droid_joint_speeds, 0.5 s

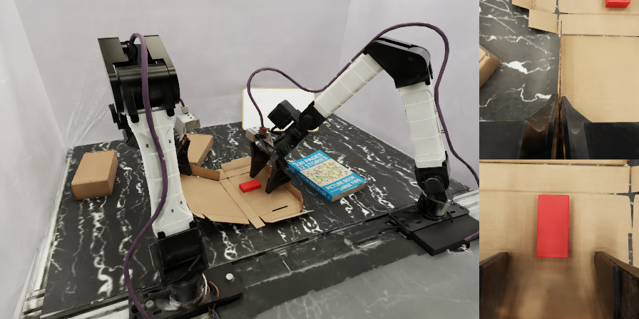R joints 36 115 62 -1 -46 -44, 287 27 21, -9 81 -57, 99 11 -1, 87. L joints 6 107 67 -48 54 85, 343 221 71, 11 -80 -59, -99 -13 0, 1. Camera -352 336 506, 80 -31 -51, -36 -93 0

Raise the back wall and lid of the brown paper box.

[0.00, 0.00, 0.00, 0.00, 0.00, 0.00, 0.00, 0.00, -0.01, -0.02, 0.02, 0.00, -0.01, 1.00]
